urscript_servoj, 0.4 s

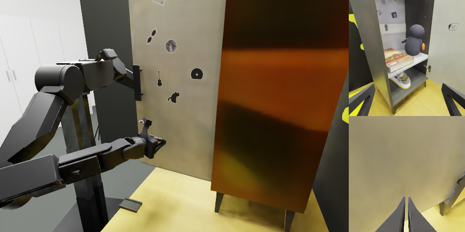R joints -1 49 20 -119 -47 14 16, 476 -158 297, 65 74 -17, 75 -66 0, 4. L joints 27 -62 -16 98 77 -37 -20, 567 276 472, 60 -80 -1, -80 -60 -2, 99. Torso joints 40. Base. Camera 616 -819 653, -13 93 -34, 99 14 0
servoj([-0.0088, 0.8505, 0.3520, -2.0807, -0.8182, 0.2387, 0.2803]) # right
rq_move(245) # right
servoj([0.4793, -1.0785, -0.2780, 1.7046, 1.3526, -0.6412, -0.3501]) # left
rq_move(3) # left
set_torso([0.040])
set_base([0.000, 0.000, 0.0000])

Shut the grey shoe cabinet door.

servoj([0.4507, -1.0895, -0.2417, 1.6961, 1.3697, -0.6591, -0.3626]) # left
rq_move(1) # left
set_base([0.000, 0.000, -0.0004])
